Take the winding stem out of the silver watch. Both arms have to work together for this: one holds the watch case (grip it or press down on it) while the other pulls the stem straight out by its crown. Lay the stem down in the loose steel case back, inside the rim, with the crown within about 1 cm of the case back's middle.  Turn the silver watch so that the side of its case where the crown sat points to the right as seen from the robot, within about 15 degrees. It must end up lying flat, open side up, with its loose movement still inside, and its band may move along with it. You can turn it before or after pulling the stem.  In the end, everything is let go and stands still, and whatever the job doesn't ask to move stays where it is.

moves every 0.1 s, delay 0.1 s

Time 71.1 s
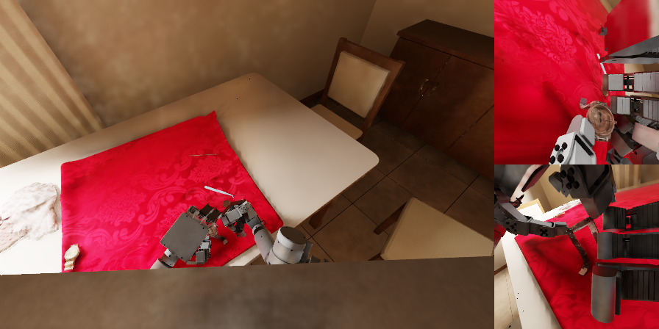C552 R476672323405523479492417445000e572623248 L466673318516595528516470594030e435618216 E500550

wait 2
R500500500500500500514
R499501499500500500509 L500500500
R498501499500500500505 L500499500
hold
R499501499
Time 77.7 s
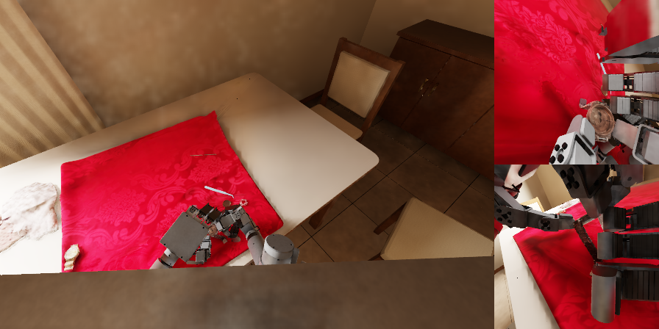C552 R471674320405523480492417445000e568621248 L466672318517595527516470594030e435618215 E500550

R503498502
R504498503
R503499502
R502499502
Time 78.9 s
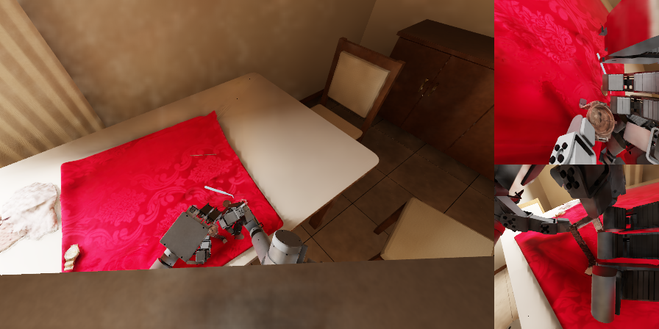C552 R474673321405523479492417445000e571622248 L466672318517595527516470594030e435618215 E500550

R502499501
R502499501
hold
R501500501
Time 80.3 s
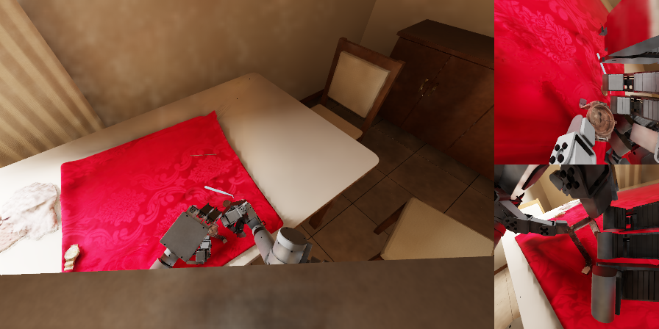C552 R476672322405523479492417445003e572623248 L466672318517595527516470594030e435618215 E500550

R499502499501501499505
R498501499501501499500
R498501498
R498501498501500499500
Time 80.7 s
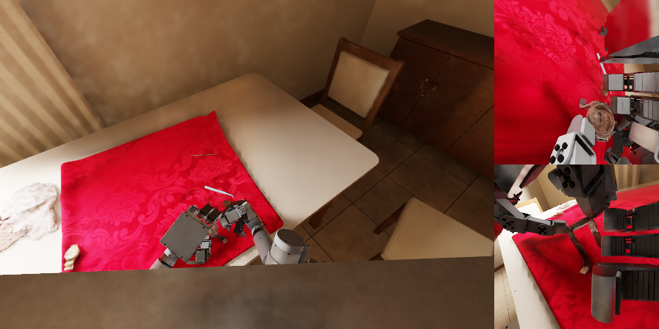C552 R475672322405524481491418444009e571622247 L466672318517595527516470594030e435618215 E500550

R498502499502500498500
R498502499
R498501498501501499500
R498501499e494498495
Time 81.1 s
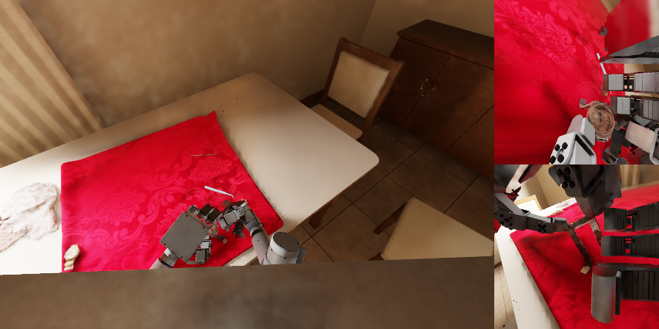C552 R475672322405526482489419442009e570622247 L466672318517595527516470594030e435618215 E500550

R498501499
R498500499501501499500
R498501498
R498502498
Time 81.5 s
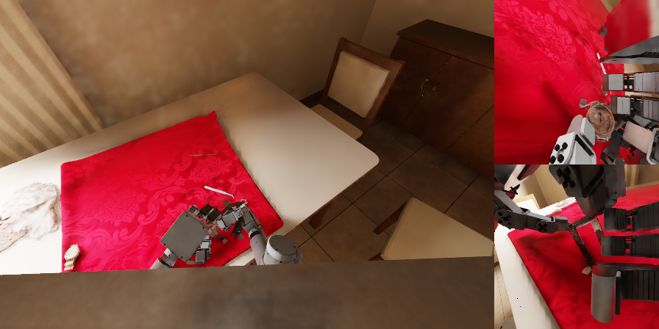C552 R474673321405527483487420441009e568621246 L466672318517595527516470594030e435618215 E500550

R498502499500500499500
R498501499
R498500499
R498501499
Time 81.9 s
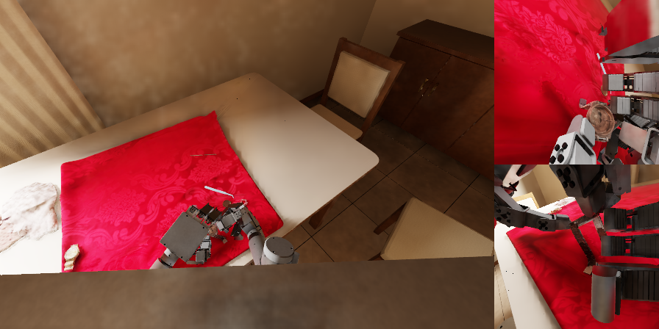C552 R473673321406528483486420441009e567621246 L466672318517595527516470594030e435618215 E500550

R498501499
R498501499
hold
hold
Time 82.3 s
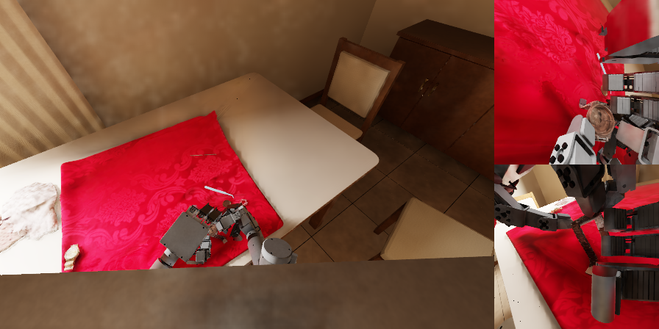C552 R473674320406528483487420441009e566620246 L466672318517595527516470594030e435618215 E500550

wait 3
R500501499
R499501498
R499501498
R499501498
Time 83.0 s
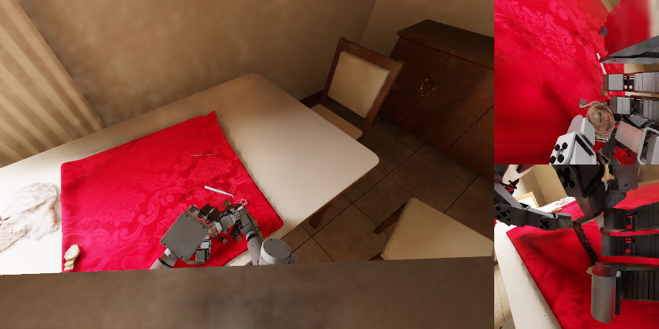C552 R472674320406528483487420441009e566620246 L466672318517595527516470594030e435618215 E500550

R498501498
R498501499
R499501499
hold
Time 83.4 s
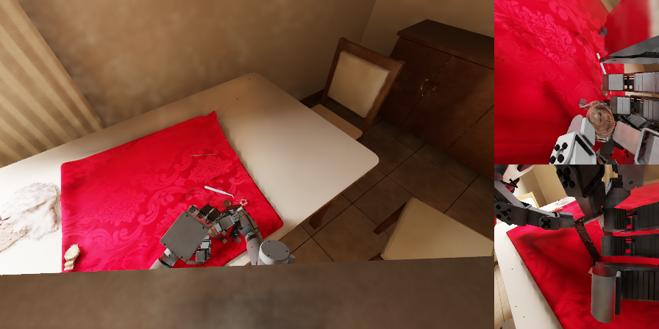C552 R472674319405528484486420441009e566620245 L466672318517595527516470594030e435618215 E500550

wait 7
R499501500
R499502500
R500501500501500500491
R500500500501500500491
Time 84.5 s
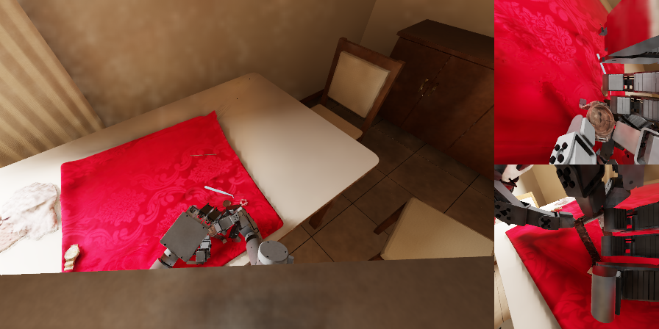C552 R472674319405528484486420441000e565620246 L466672318517595527516470594030e435618215 E500550

hold
hold
hold
hold
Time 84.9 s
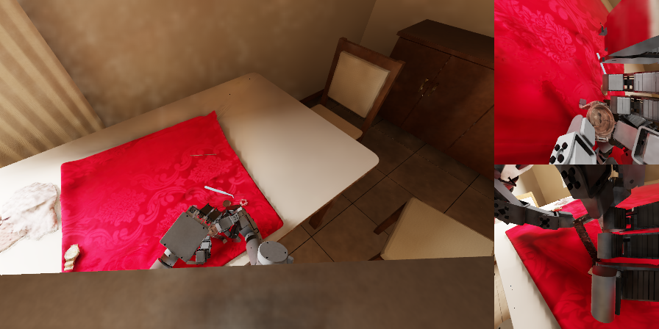C552 R472674319405528484486421441000e565620246 L466672318517595527516470594030e435618215 E500550

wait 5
R500501500500500500514
R500501500500500500509
R500500500500500500505
hold
hold
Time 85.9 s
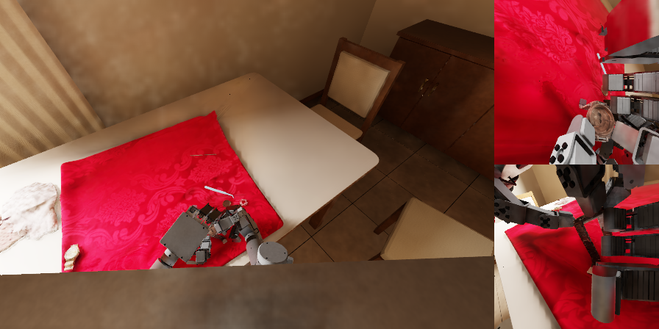C552 R472674319406529484486421440008e565620246 L466672318516595527516470594030e435618215 E500550

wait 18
R500500500500500500491
R500501500500500500491
hold
hold
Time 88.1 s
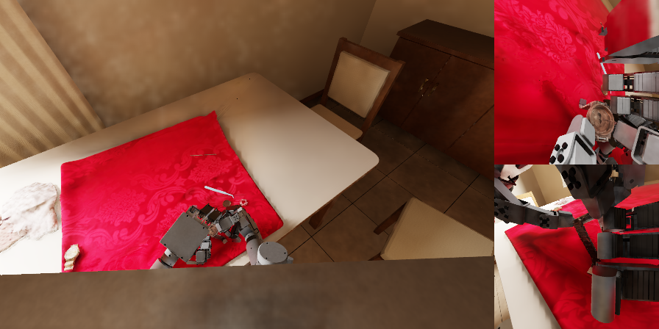C552 R472674319405528484486421441000e565620246 L466672318517595527516470594030e435618215 E500550

hold
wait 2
R501499500
R502499501
R502500501
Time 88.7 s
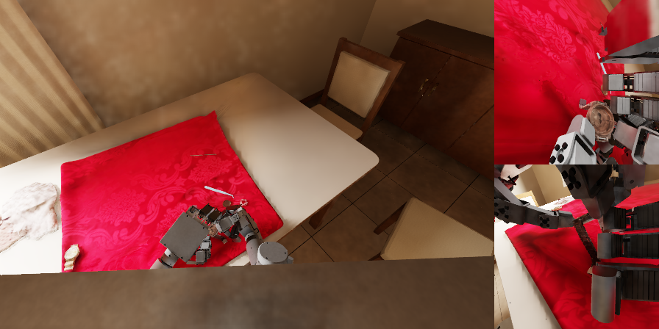C552 R472674319406529484486421440000e566620245 L466672318517595527516470594030e435618215 E500550

R502500501
R502499501
R502499501
hold
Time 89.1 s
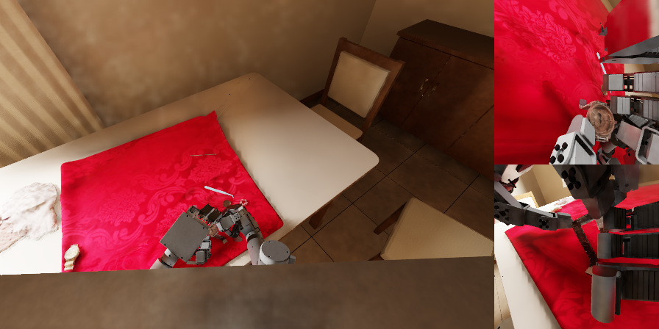C552 R473674320406529484486421440000e566620245 L466672318517595527516470594030e435618215 E500550

hold
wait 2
R500501500500500500514
R500500500500500500507
R500500501
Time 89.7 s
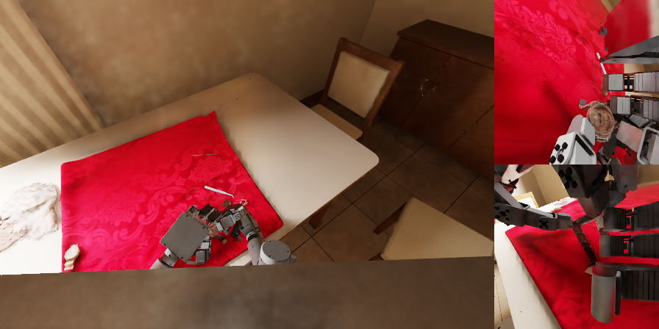C552 R473674320405529484486421440007e566620245 L466672318517595527516470594030e435618215 E500550

hold
R500500500500500500505
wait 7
R500501500500500500506
R500501500500500500506
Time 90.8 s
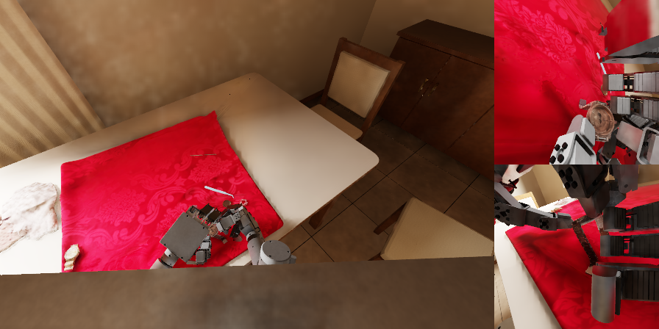C552 R473674320405528484486421441005e566620245 L466672318517595527516470594030e435618215 E500550

R500500500
hold
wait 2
R499501500
R499502500
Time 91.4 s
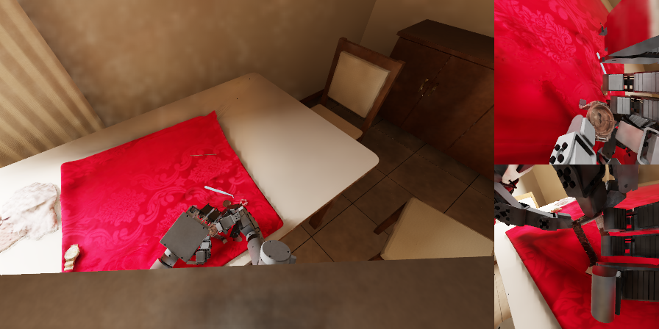C552 R473674319405528484486421441007e566620245 L466672318517595527516470594030e435618215 E500550

R498501499
R498501499
hold
hold
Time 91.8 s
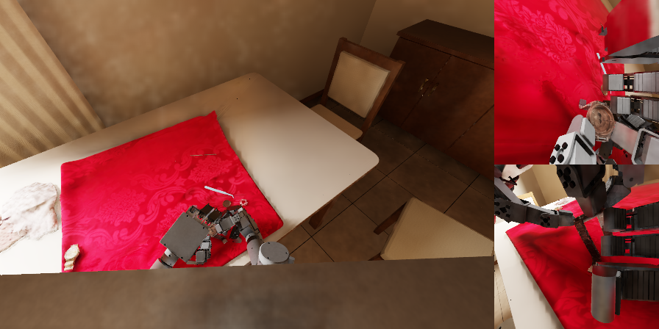C552 R472675319405528484486420441007e566620245 L466672318517595527516470594030e435618215 E500550

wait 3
R501500501
R501499501
R500499501
hold
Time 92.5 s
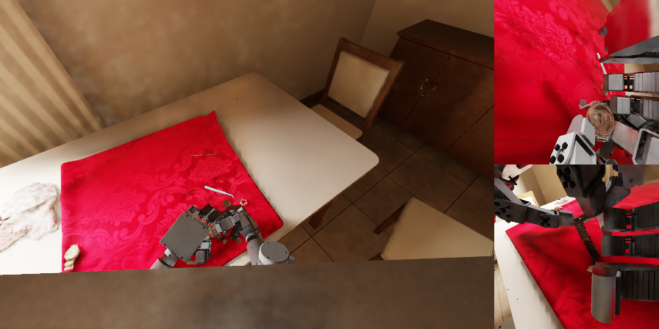C552 R472674319406529484486421441007e566620245 L466672318517595527516470594030e435618215 E500550

R499500501
hold
hold
hold
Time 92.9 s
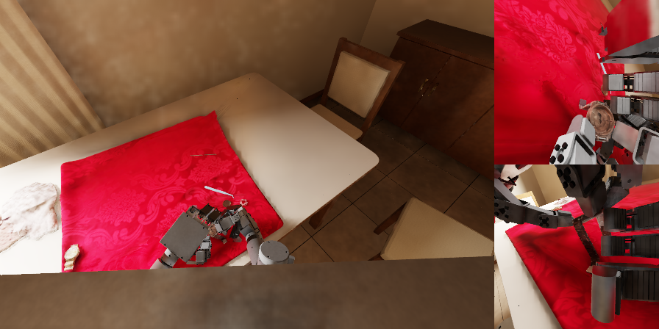C552 R472674319406529484486421441007e566620246 L466672318517595527516470594030e435618215 E500550

hold
hold
hold
hold
hold
R499500500
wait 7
R499500501
R499500501
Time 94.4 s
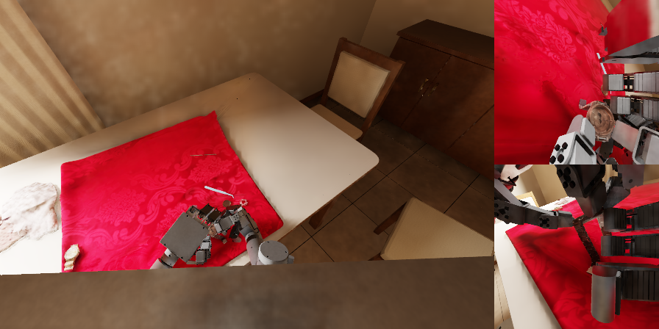C552 R472675319406528484486420441007e565620246 L466672318516595527516470594030e435618215 E500550

R498500500
hold
hold
hold
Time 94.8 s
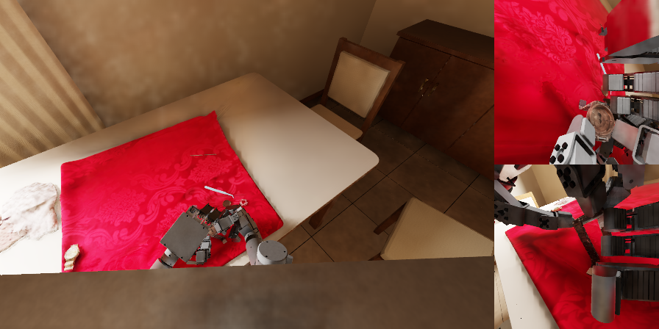C552 R471674320405528484486420441007e565620246 L466672318516595528516470594030e435618215 E500550

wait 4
R500501500500500500491
R500501500500500500491
hold
hold
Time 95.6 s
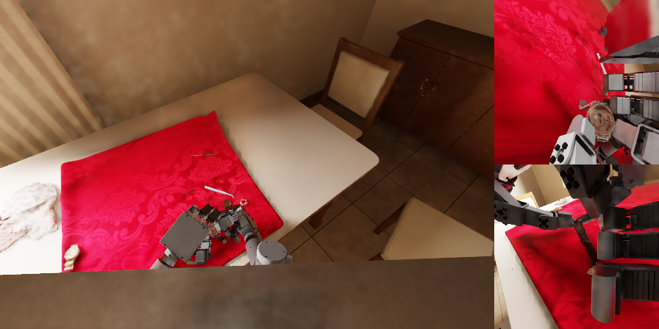C552 R471675320405528484486420441000e565620246 L466672318516595527516470594030e435618215 E500550

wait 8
R501500501
hold
R501499501
R502499501
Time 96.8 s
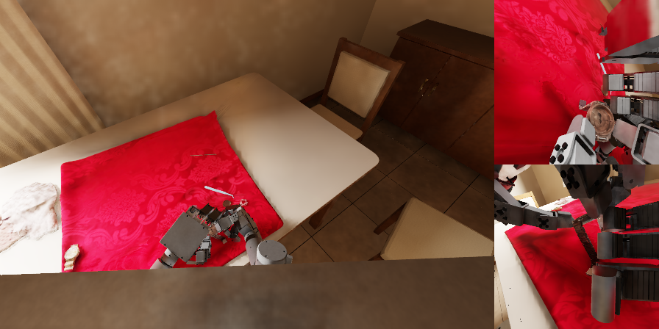C552 R471674320406529483486421441000e565620246 L466672318516595528516470594030e435618215 E500550

R502499501
R502499501
R502499502
hold
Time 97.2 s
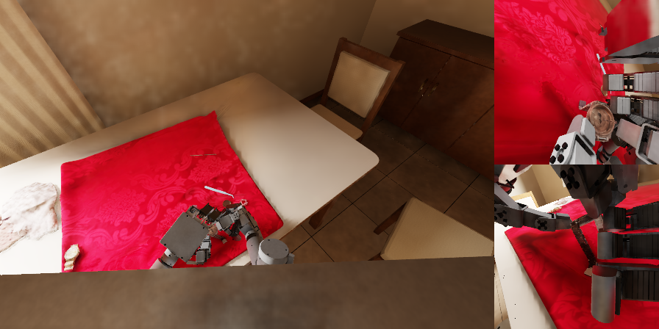C552 R472674321406529484486421441000e566620246 L466672318516595528516470594030e435618215 E500550

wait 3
R500501499
hold
R500501498
R500502498
hold
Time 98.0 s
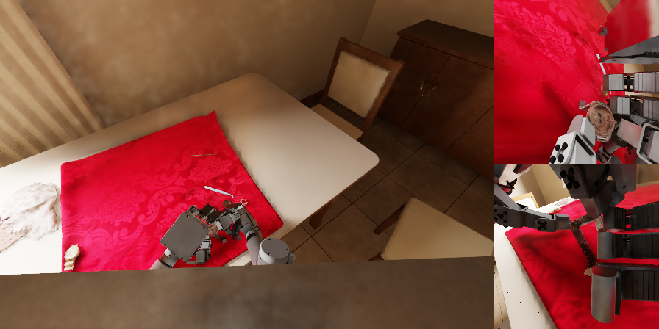C552 R472674321405528484486421441000e566620246 L466672318516595528516470594030e435618215 E500550

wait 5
R499500499
R499500498
R500501498
R500502498
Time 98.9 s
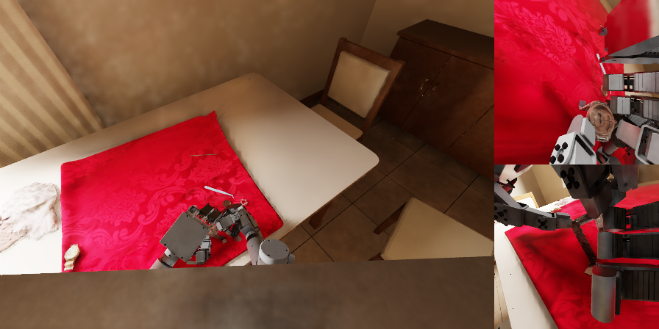C552 R472674320405528484487421441000e566620246 L466672318516595528516470594030e435618215 E500550

hold
hold
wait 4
R499500500
R498500499
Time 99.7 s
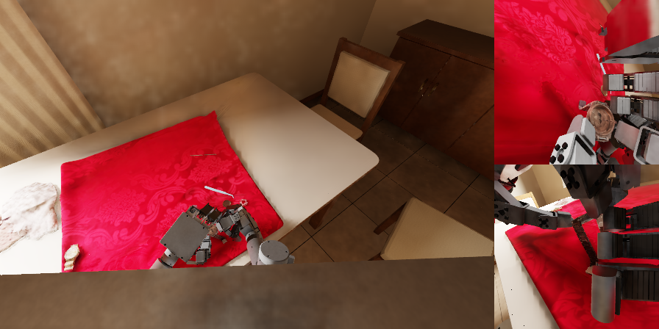C552 R472674320405528484487421441000e566620246 L466672318516595528516470594030e435618215 E500550

hold
hold
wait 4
R500500500500500500514
R500501500500500500508
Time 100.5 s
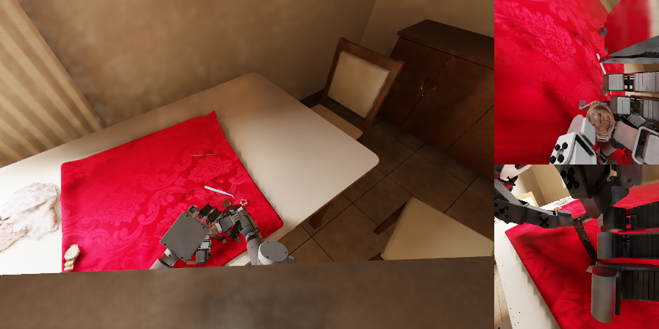C552 R472675320405528484486421441003e566620246 L466672318516595528516470594030e435618215 E500550

hold
hold
hold
hold
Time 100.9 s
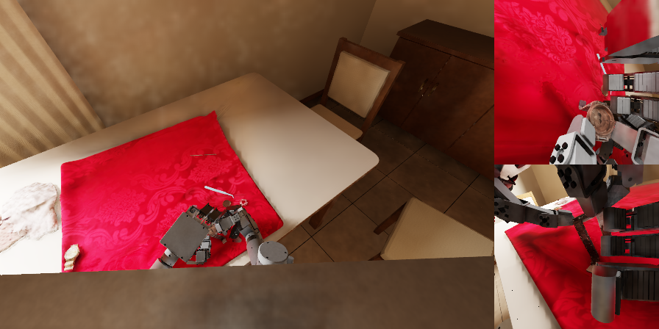C552 R472675319405528484486421441006e565620246 L466672318516595528516470594030e435618215 E500550

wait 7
R499500500
R498500500
hold
hold
hold
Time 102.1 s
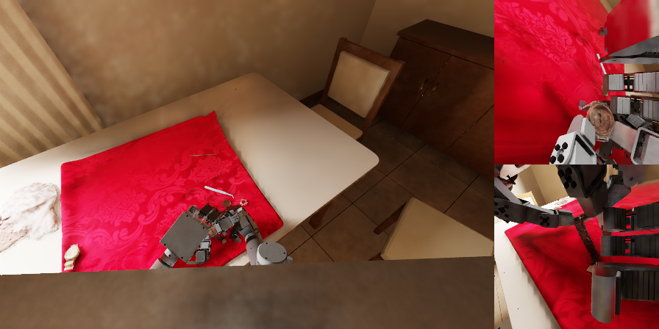C552 R472675319405528484486421441006e565620246 L466672318516595528516470594030e435618215 E500550

hold
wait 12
R500500500500500500494
R500500500500500500494
hold
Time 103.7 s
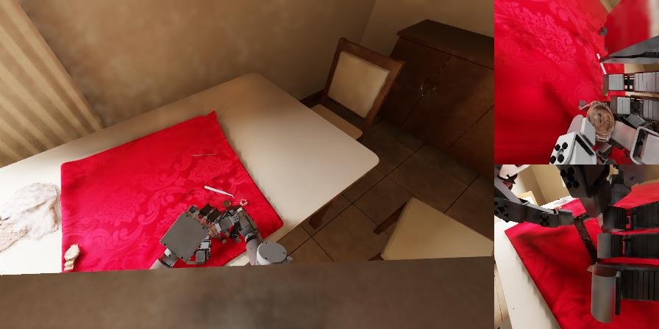C552 R472675319406529484486421441000e565620246 L466672318516595528516470594030e435618215 E500550

hold
hold
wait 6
R501500500
R502499501
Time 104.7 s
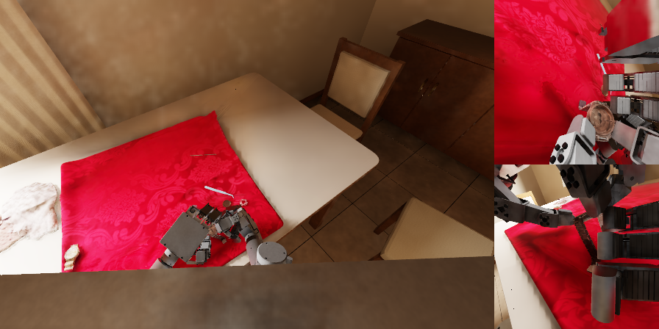C552 R472675319406529484486421441000e565620246 L466672318516595528516470594030e435618215 E500550

R502499501
R502499501
R502500501
R502500500
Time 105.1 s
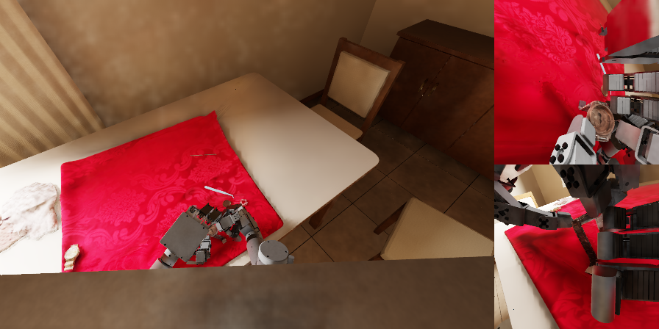C552 R472674320405528484486421441000e566620246 L466672318516595528516470594030e435618215 E500550

R502499501
R502499501
hold
hold
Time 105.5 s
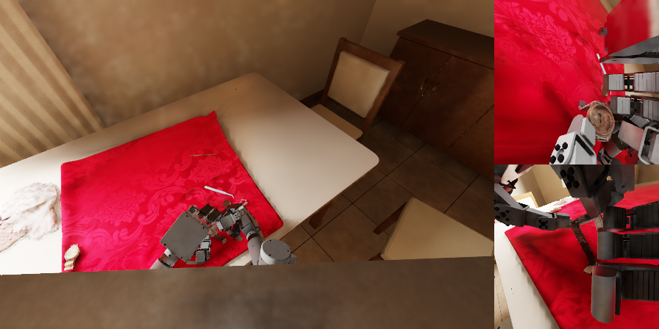C552 R473674320405529484486421441000e566620246 L466672318516595528516470594030e435618215 E500550

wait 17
R501500500
R501499501
R502499502
R502499502
